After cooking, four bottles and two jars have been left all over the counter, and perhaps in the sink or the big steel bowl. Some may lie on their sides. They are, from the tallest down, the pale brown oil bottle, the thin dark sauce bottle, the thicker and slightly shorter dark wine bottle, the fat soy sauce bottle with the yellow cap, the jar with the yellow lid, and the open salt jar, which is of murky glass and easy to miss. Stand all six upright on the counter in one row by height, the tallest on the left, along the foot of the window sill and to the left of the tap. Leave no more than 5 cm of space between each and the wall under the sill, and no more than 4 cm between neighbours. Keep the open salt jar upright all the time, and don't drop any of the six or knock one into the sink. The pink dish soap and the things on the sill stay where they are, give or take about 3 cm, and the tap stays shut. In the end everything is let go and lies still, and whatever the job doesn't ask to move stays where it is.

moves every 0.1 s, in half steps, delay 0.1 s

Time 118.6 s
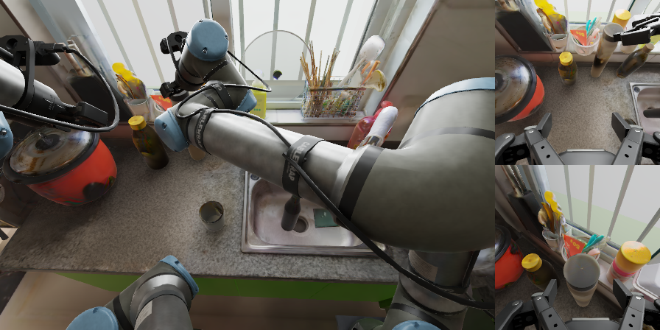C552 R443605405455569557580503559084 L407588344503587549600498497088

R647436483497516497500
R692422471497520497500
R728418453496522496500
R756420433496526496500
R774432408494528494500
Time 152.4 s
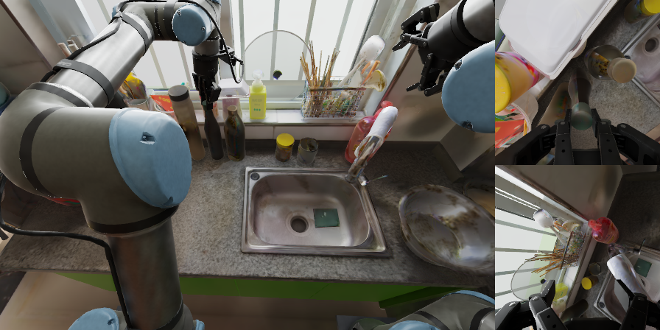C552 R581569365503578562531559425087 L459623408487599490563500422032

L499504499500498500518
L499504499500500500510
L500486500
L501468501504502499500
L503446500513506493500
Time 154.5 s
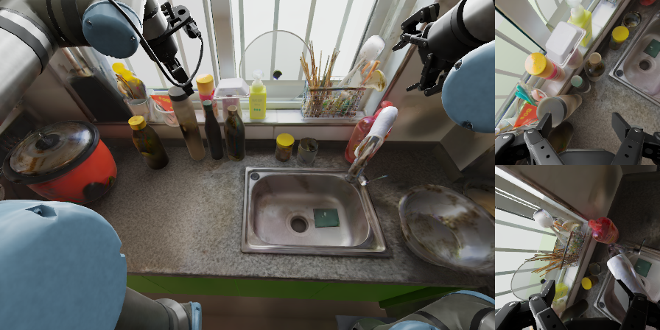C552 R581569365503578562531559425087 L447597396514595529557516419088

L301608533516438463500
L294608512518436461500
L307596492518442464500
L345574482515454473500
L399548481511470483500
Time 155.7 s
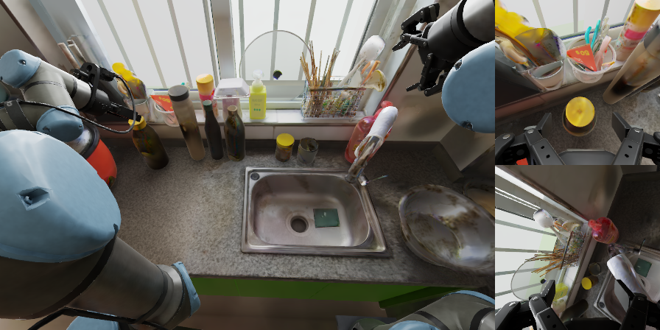C552 R581569365503578562531559425087 L396624398522582553593499463088

L502526510
L503530508500500500488
L504530510500500500488
L506534511500500500489
L504534513
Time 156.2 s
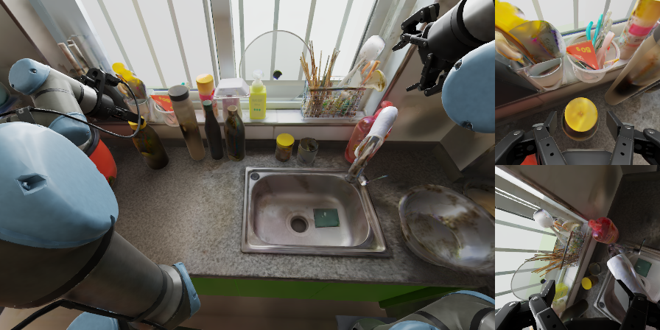C552 R581569365503578562531559425087 L396629400522582554593500463076

L504530510
L502524507
L503518506
L501516504
L501510501
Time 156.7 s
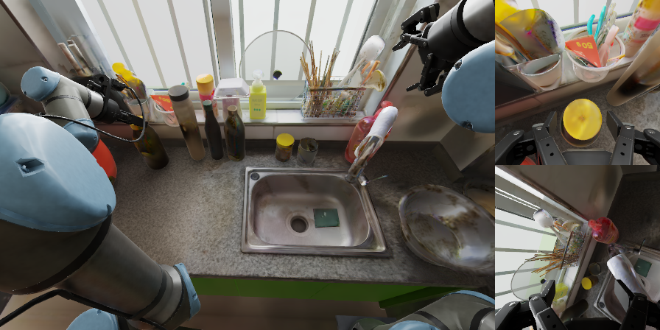C552 R581569365503578562531559425087 L397634402522582554593500463076

L500506500499500501460
L500502500499500501460
L500502500500500500460
L500500500500500500460
L500502500500500500460
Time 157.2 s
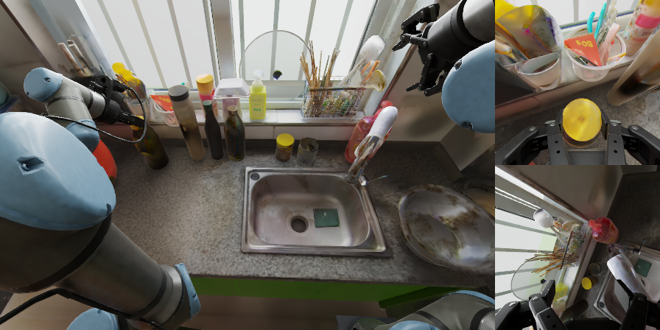C552 R581569365503578562531559425087 L397635402521582553593500463052

L501502501500500500460
L500502500500500500460
hold
L507488496
L514474491
L531454480
L542438474
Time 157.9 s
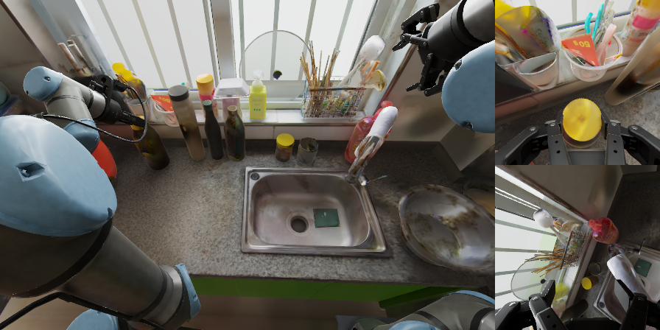C552 R581569365503578562531559425087 L399634401522582553593499463052

L557428464501486501490
L564428459500474500490
L574424455500462500490
L577420452503462500490
L584420447503462500490
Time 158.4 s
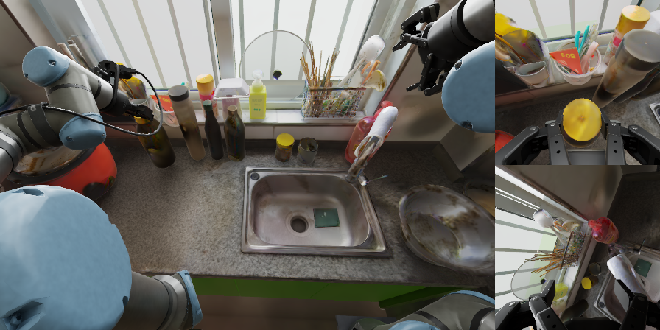C552 R581569365503578562531559425087 L412619392513582555598499479052

L582420446503466500490
L571432455501472501490
L557440464501478501490
L529464481501488501490
L514480491
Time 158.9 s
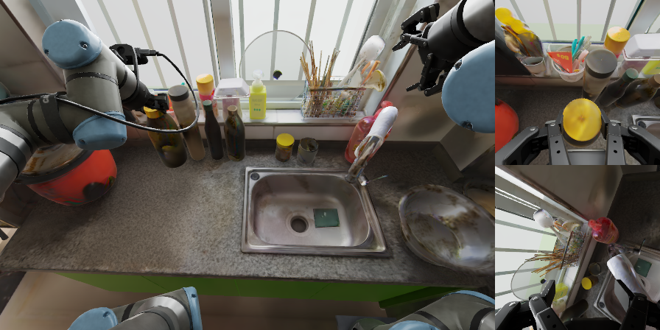C552 R581569365503578562531559425087 L428605382499582557600500501052

L499492501
L500492503
L500492503
L499492501
L499494501
L500494500
hold
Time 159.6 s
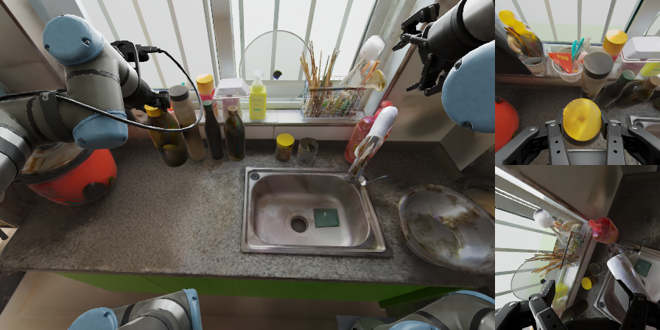C552 R581569365503578562531559425087 L429604381499582557600500502052

hold
hold
hold
L510504501
L534514505499496499490
L570528511494494497490
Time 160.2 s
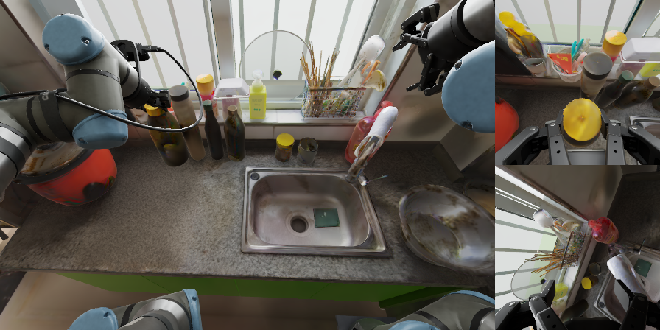C552 R581569365503578562531559425087 L430604382499582557600500503052

L606546511491490497490
L636552509492488500490
L658558500494484500490
L671556493499484501490
L675556480501484501490
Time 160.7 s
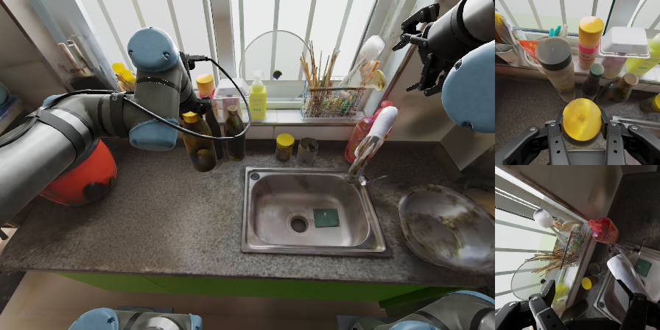C552 R581569365503578562531559425087 L457613383495585553599499511052

L666550471504486504490
L646544466506488503490
L614534468507492501490
L573522476504496501490
L531510488
